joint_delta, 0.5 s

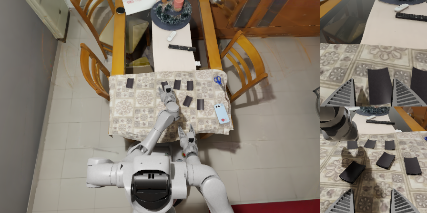R joints -126 -25 -2 -158 16 -23 -21, 290 -191 104, 82 6 -57, 7 -100 -1, 64. L joints 44 -22 32 -85 -17 38 58, 597 -57 49, 76 15 -63, 18 -98 -1, 65. Camera 23 -36 1333, 31 1 -95, 0 -100 -1

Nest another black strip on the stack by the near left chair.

R500500500500500500500501 L493480500545509468499502
